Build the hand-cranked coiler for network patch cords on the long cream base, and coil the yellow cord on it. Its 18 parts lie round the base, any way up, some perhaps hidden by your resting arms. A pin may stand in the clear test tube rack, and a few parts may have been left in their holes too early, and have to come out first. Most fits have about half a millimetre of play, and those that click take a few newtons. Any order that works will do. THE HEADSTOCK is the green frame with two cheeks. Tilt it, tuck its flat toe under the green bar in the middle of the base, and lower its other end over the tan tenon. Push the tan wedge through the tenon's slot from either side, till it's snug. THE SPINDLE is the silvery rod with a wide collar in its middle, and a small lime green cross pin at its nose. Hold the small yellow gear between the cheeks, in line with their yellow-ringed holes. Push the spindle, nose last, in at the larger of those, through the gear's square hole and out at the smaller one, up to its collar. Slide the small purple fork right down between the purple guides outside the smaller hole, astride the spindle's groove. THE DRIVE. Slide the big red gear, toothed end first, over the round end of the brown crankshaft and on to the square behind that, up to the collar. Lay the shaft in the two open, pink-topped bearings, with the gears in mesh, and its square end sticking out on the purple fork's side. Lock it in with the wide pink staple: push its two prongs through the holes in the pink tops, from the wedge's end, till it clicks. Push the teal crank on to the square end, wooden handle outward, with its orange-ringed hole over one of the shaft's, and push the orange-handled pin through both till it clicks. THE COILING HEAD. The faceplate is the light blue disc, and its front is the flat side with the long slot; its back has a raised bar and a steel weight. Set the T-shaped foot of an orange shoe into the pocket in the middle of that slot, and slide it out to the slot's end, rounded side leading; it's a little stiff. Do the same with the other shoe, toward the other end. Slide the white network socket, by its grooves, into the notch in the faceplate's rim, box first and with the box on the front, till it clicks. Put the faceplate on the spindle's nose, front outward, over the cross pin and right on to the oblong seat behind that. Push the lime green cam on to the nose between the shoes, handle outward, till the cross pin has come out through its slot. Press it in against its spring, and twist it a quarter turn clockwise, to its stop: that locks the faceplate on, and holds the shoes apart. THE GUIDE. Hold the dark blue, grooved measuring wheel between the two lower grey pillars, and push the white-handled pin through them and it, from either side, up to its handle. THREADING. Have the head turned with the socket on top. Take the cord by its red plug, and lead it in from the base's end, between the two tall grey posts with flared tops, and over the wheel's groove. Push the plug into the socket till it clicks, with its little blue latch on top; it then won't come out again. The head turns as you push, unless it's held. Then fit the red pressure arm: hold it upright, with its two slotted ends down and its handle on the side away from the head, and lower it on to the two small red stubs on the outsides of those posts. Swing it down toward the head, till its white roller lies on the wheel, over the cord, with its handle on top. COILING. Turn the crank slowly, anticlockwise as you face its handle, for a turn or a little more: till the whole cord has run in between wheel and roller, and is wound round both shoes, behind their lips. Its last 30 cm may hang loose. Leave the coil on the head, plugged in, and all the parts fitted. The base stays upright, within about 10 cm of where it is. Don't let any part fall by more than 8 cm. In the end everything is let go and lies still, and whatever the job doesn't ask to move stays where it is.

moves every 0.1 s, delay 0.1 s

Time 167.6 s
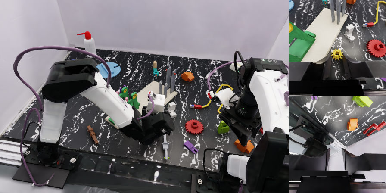C544 R577641353504600505576494564045 L508672397523539589597501475039

L500500499500500499462
L500500499500500500462
hold
hold
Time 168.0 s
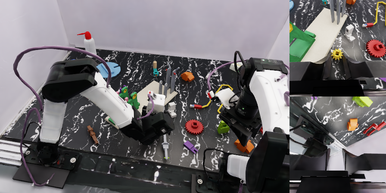C544 R577641353504600505576494564045 L508672397523539589597500475039

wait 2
R499503505501506494505 L495489499499500503490
R499506511502512489505 L491478499499500506490
R494510517504517484500 L486465497499500506490
R491514519506522482500 L485452495
R494514513505521485500 L489457495
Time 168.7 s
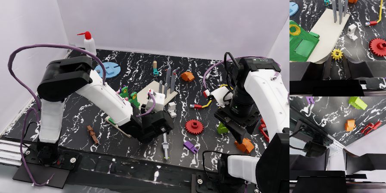C544 R573642357514599507579484560049 L505667397520540589597506475039

R493513512509521486500 L482461494
R491513512512520487500 L475467493
R488513512513518487500 L469468492
R484515512514517488500 L462468492
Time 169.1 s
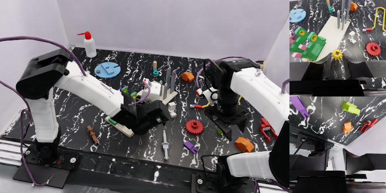C544 R570645361525596510583473549049 L501657396521540589597504475039

R484515512517518489500 L456472493
R485514511518516490500 L456478494500500504490
R484513510520515492500 L454481494501500505490
R485512510520514494500 L452482494501500505490
